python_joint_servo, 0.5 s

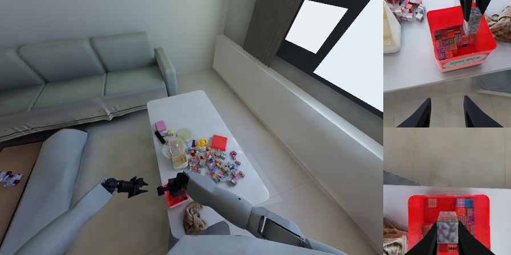R joints -15 -11 63 80 33 -24 58, 323 195 190, -14 46 -88, 94 35 3, 19. L joints -16 54 -20 -87 5 -11 53, 342 341 214, 10 -68 -73, -99 -14 -1, 35. Torso joints -170. Base. Camera 162 59 1059, 61 0 -80, 0 -100 -1
right.servo_j([-0.264, -0.194, 1.098, 1.398, 0.569, -0.425, 1.008])
right.gripper.move(0.019)
left.servo_j([-0.277, 0.945, -0.347, -1.517, 0.090, -0.188, 0.923])
left.gripper.move(0.035)
torso.move(-0.170)
base.move(0.000, 0.000, 0.000)

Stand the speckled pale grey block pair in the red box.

right.servo_j([-0.285, -0.146, 1.136, 1.332, 0.608, -0.450, 1.010])
right.gripper.move(0.008)
left.servo_j([-0.285, 0.968, -0.336, -1.510, 0.099, -0.199, 0.933])
left.gripper.move(0.036)
